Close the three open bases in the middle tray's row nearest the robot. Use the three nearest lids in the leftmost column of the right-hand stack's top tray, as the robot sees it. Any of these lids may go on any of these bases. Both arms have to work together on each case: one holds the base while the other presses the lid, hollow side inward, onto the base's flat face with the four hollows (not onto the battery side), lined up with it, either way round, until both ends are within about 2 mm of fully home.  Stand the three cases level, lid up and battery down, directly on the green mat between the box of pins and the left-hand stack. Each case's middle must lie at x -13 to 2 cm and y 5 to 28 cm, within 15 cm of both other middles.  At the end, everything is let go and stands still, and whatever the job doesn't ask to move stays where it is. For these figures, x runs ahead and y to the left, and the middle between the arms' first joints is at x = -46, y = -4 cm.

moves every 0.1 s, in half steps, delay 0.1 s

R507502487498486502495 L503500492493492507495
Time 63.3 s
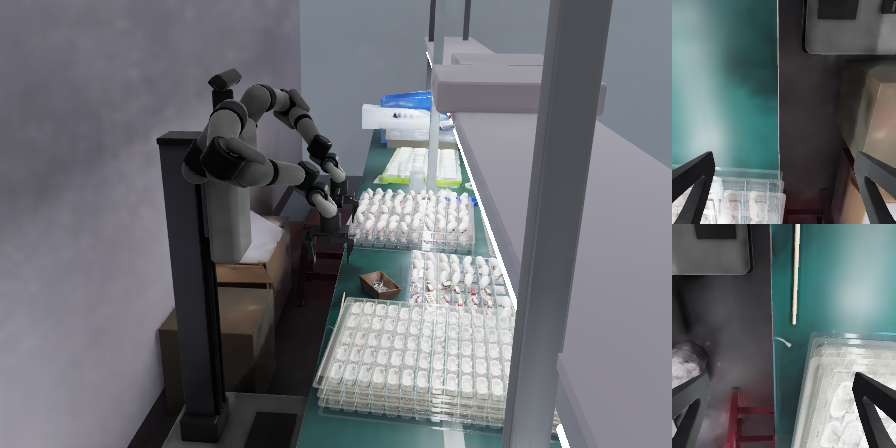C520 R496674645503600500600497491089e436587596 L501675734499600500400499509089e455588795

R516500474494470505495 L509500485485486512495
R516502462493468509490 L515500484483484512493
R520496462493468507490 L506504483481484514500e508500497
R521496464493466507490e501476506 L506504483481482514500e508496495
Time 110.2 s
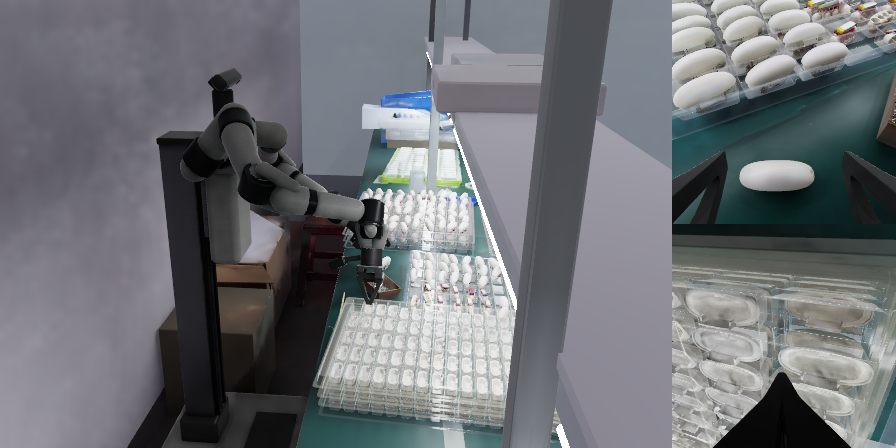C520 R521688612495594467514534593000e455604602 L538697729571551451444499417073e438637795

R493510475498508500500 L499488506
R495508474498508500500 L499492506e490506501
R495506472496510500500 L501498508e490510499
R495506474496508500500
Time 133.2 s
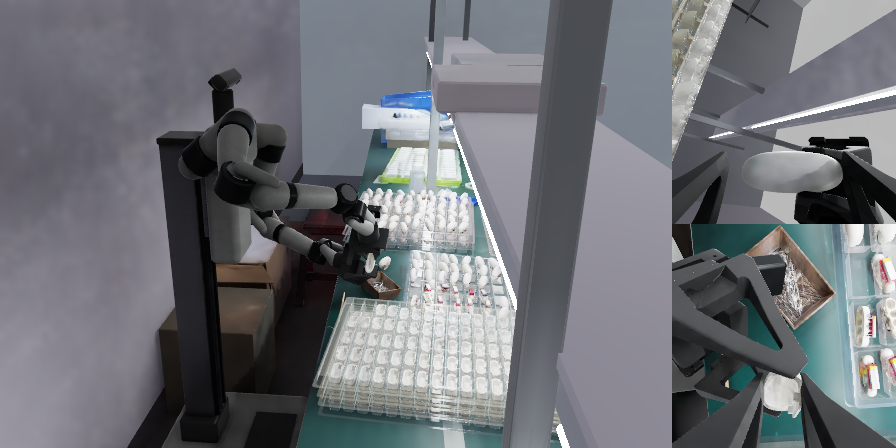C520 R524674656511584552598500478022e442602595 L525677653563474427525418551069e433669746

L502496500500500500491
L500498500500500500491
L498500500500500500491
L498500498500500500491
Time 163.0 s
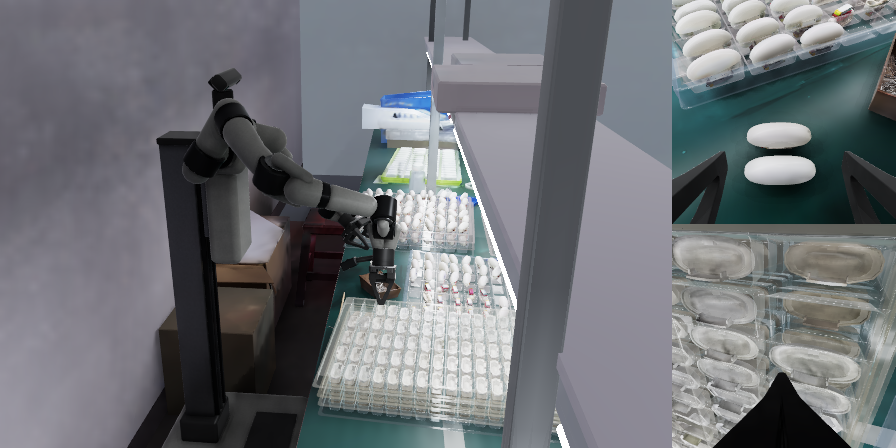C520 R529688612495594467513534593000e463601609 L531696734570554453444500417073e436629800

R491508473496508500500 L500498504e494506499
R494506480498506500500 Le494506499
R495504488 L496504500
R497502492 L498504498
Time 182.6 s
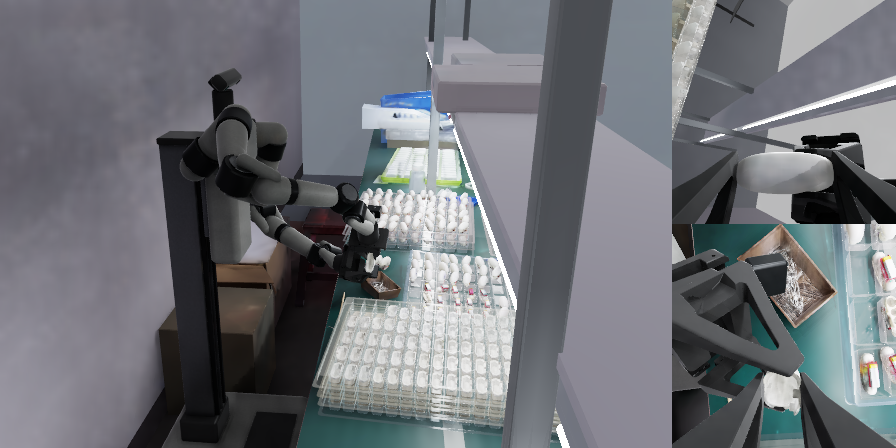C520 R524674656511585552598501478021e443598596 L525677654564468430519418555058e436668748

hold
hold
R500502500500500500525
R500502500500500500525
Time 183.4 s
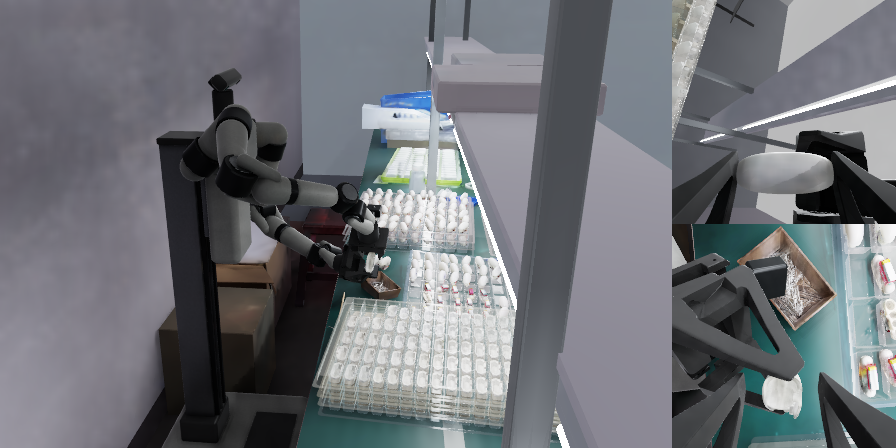C520 R524674657511585552598500479045e443598596 L525677654564468430519418555058e436668748

hold
R499494492
R497484488
R496470480 L493504507
R496460476500496500500 L487506513
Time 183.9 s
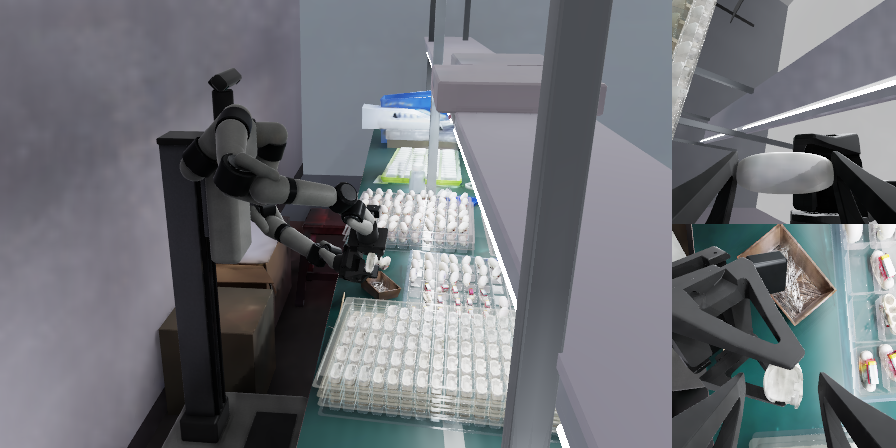C520 R523673655511585552598501478045e442597596 L525677654564468430519418555058e436668749

R506470477491486495500 L477508526502500498500
R513490485487478491500 L470510539502500496500
R514510495485472489500 L475498547503498488500
R516516494483472490500 L482482546504496480500
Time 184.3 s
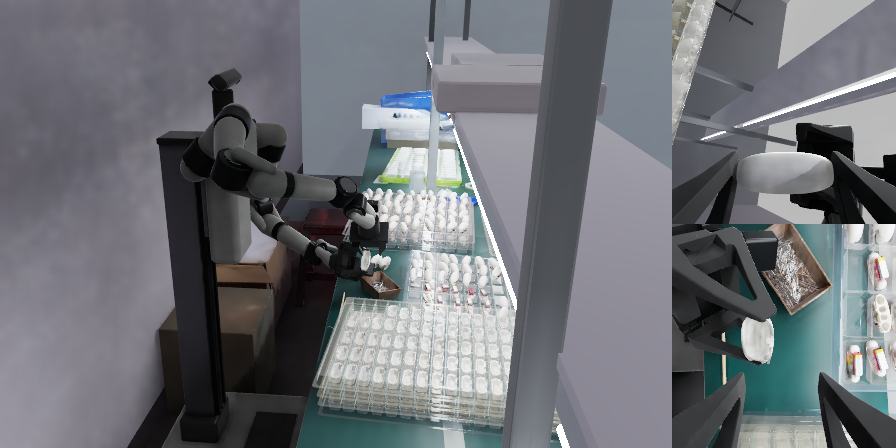C520 R525670651510587548599495489045e442594595 L522677659563467430516418554058e433668753

R516518496483470490500 L488468545506494475500
R514518499483468490500 L490466545506494475500
R512520497483470490500 L488468545506496475500
R512520497483470490500 L491470547506494475500
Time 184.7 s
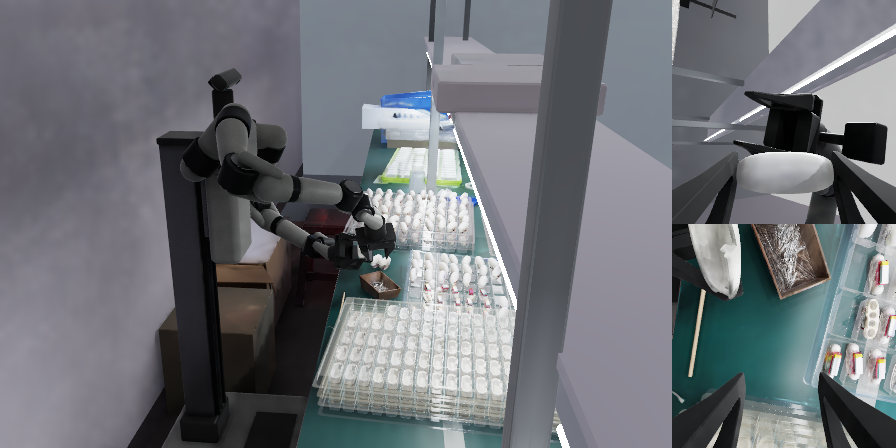C520 R528673650509592539598486512045e445597597 L520670668559458431500415552058e430666760

R514520495481470492500 L490468545506494475500
R514522497481470492500 L490470543506494475500
R514520499481470490500 L490470545508494475500
R512520497481470490500 L490468545508494475500
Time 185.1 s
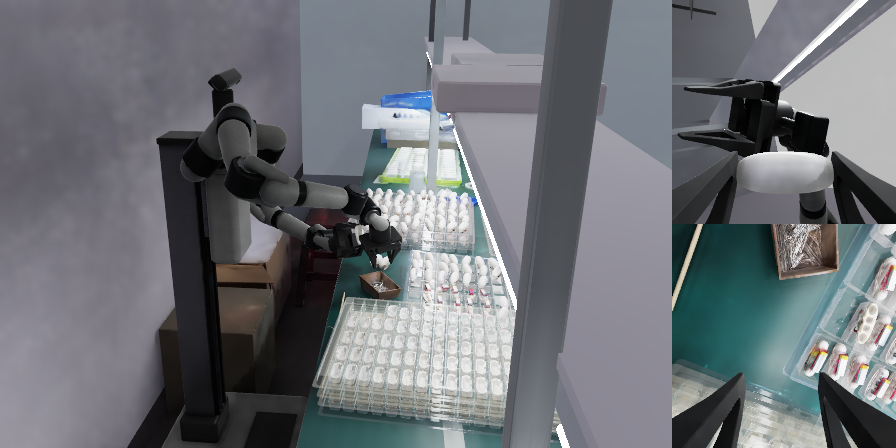C520 R532677648510596528591480537045e449600599 L518662678553450431480414548058e428663768

R514520495483470490500 L488468543506496475500
R513520493481470490500 L488468543506496475500
R514520495481472490500 L490468543506494475500
R514520499481470490500 L490468543505494473500
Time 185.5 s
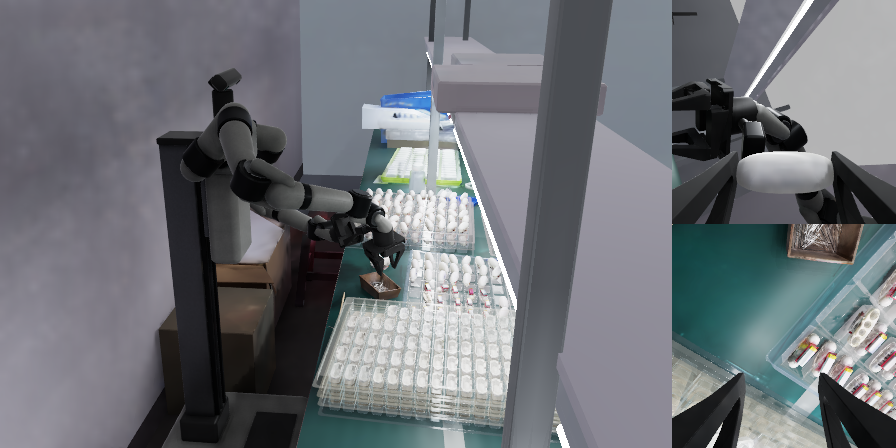C520 R535682647513598518579479558045e452602601 L517654687545443431463418543058e427660774

R514520499483470490500 L488468543506496475500
R514520499483470490500 L488468543506496475500
R514520501483470490500 L489476531506496475500
R514522503483470488500 L492486521508496475500
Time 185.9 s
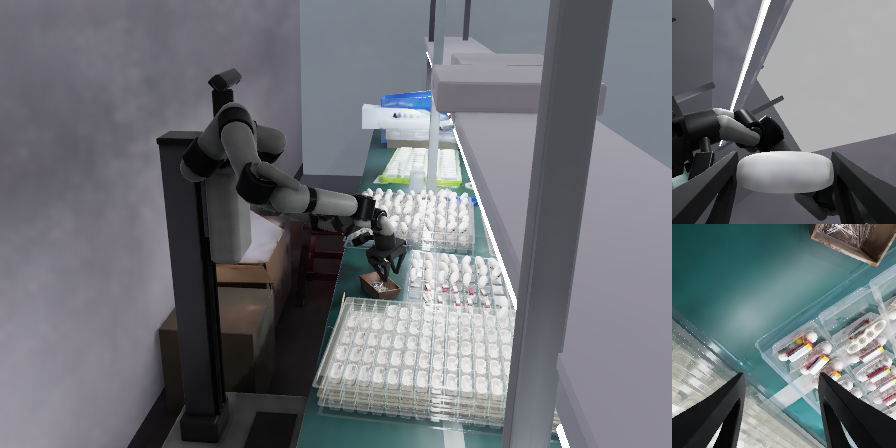C520 R538685646517598510565481574045e454604603 L516648694538439430449423540058e426657779

R514522503483470488500 L493494513506494475500
R514522501483472488500 L497496508505494473500
R514522501483472488500 L499498506505496473500
R512522503483470490500 L503496508505494473500
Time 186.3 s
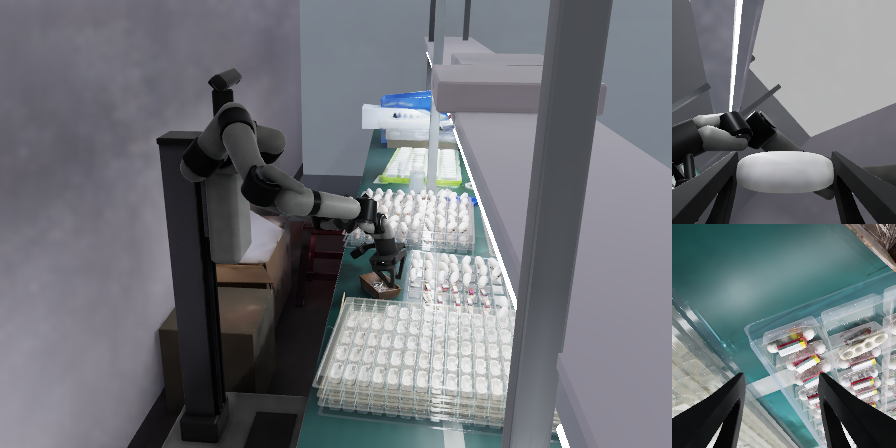C520 R541690646526596501544487589045e457606605 L514648697528436428434433534058e426657779

R512524503483470490500 L503492508503494474500
R514524501483470490500 L501494506503494474500
R514524501483472490500 L501496506505494473500
R512526501485476491500 L503492508505494473500
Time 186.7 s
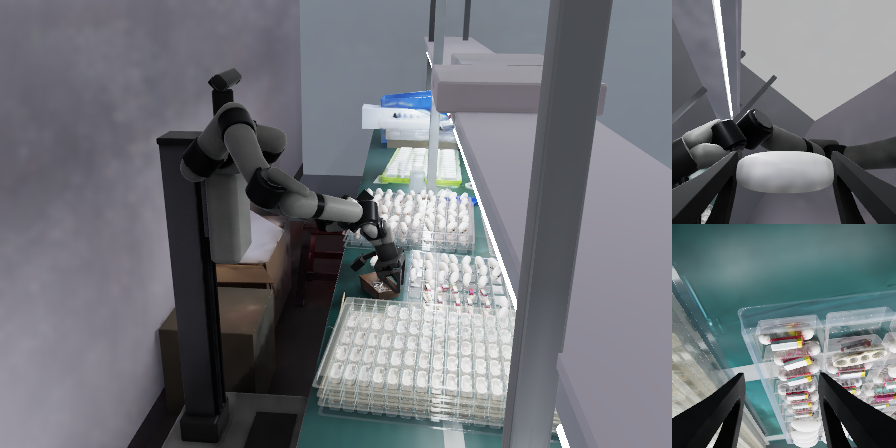C520 R544694645534594496525495597045e459608607 L514647698520434427423444530058e428658778

R507518505491486495500 L503494506502496484500
R506516503496494498500 L502496504501498490500
R506518501 L500498502501498490500
R506520499 L500498502501498490500
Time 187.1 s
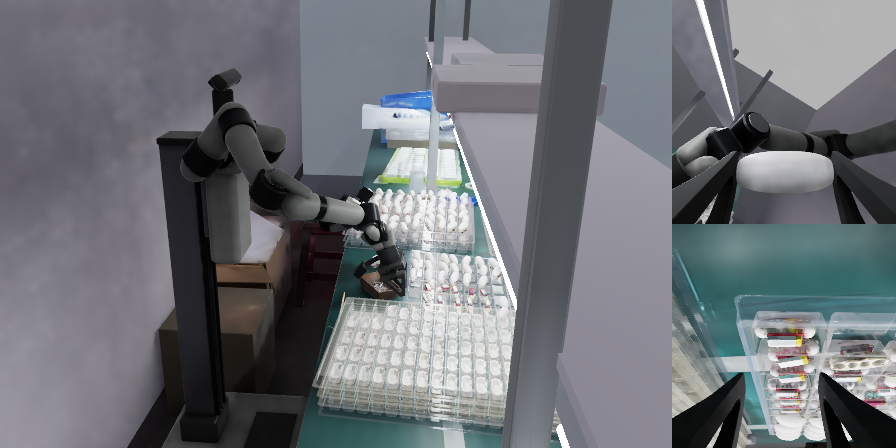C520 R547697645538592494516500599045e461610609 L514646698514434426416452526058e429659777

R504516502 L500496502501500492500
R506512501 L500498502501500492500
R508508501 L502496504501498492500
R508508501 L502498504501498492500
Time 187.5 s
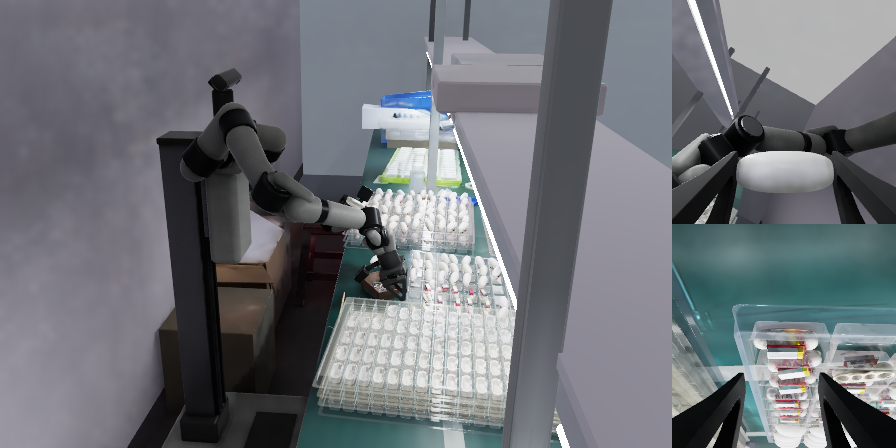C520 R547699645537593494516500599045e462612611 L514646699512434426414456526058e430659776

R508510501500498498500 L500498502501498492500
R506508501
R502504500 L500496502
hold
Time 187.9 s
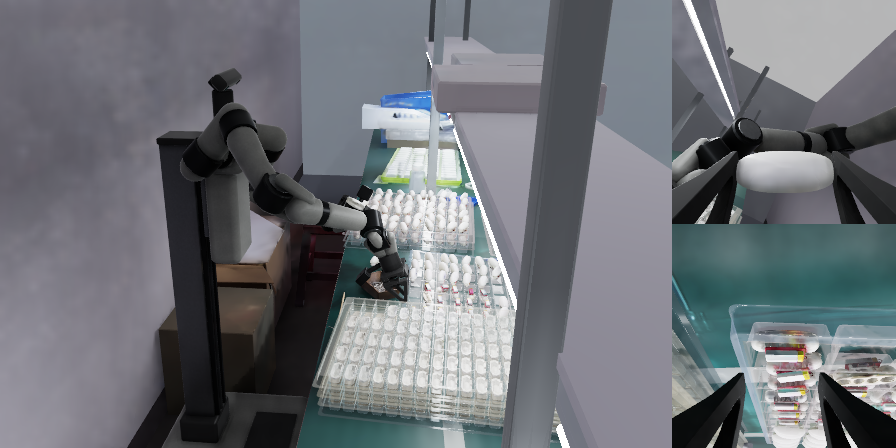C520 R548701645538592494515500599045e463613611 L514646699511434425413458525058e430659776

hold
hold
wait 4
R512516501
R520528500500502502500
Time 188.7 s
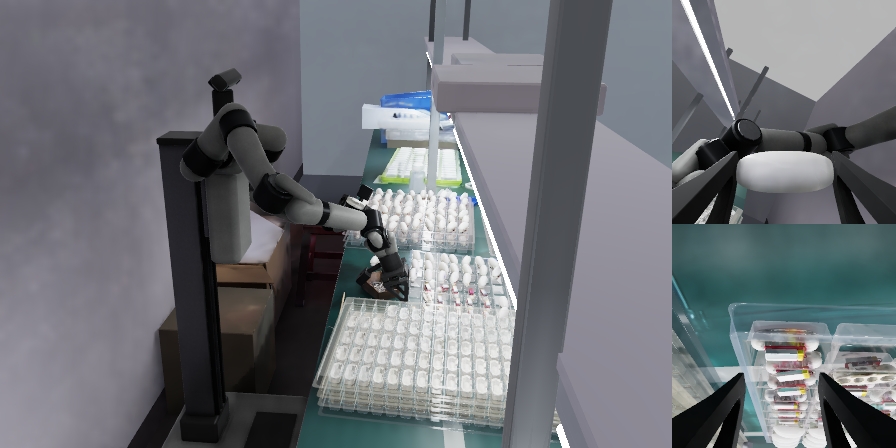C520 R549701645538592494515500599045e463613612 L514646699510434425413458525058e430659776

R513522505
R509518511
R512516503502502500500
R510516501
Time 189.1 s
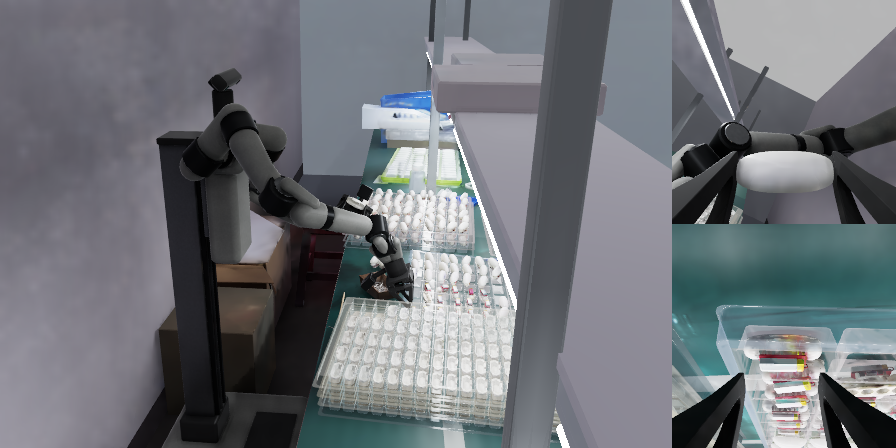C520 R552705645537593494516500599045e466616616 L514646699510434425413458525058e430659776

R506516499
R506514501
R506510501
R506510501
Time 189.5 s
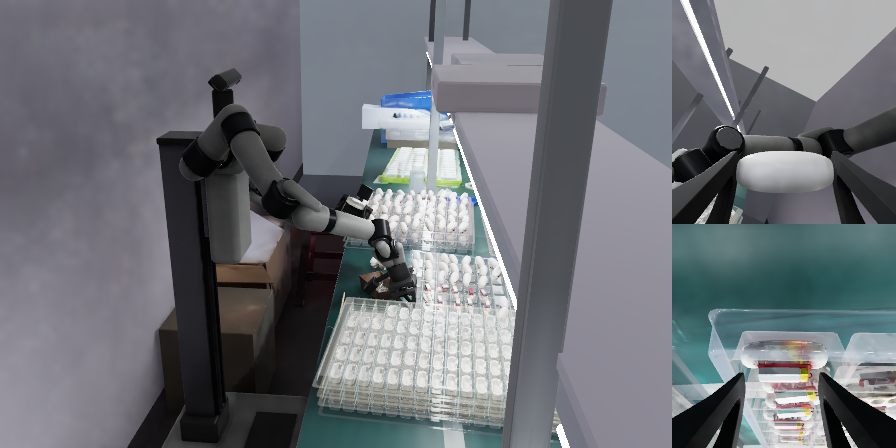C520 R554708645537593494517500599045e467618618 L514646699510434425412458525058e430659776

R506510501
R506510501
R502506502
R500502502500500500492
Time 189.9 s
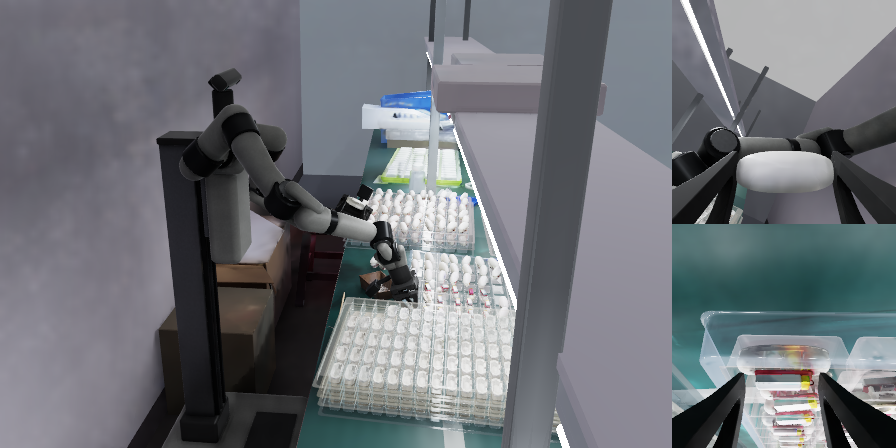C520 R555710645537593494517500599045e468619620 L514646699510434425412458525058e430659776

R500500502500500500492
R500502502500500500485
R500502500500500500485
R500500500500500500485
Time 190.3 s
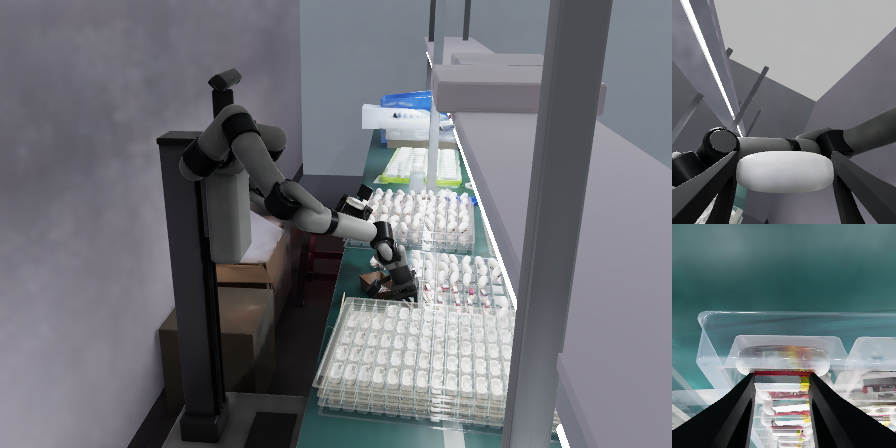C520 R555710645537593494517500599032e468619620 L514646699510434425412458525058e430659776

R498500500500500500485
R498500500500500500492
R500502500500500500492
R498502498500500500492
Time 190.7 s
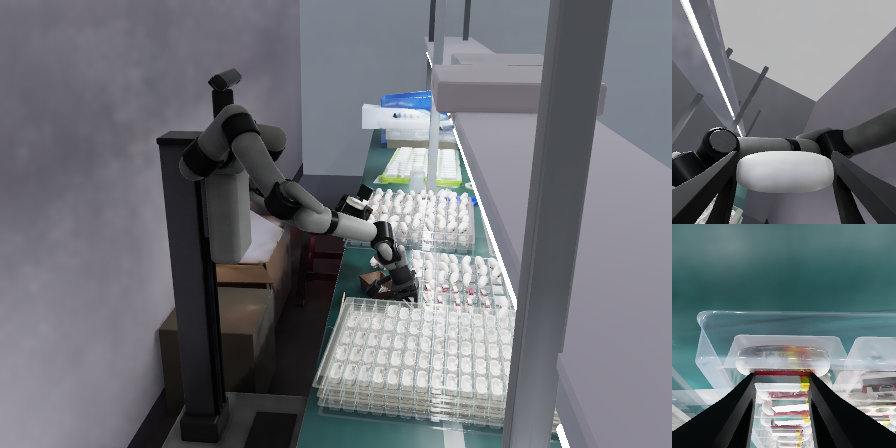C520 R555710645537593494517500599032e468619620 L514646699510434425412458525058e430659776

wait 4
R500492498500500500505 L502500498501498494500
R502482498 L502498496503498488500
R506468499 L504498496503498488500
R506458501 L504496496501498488500
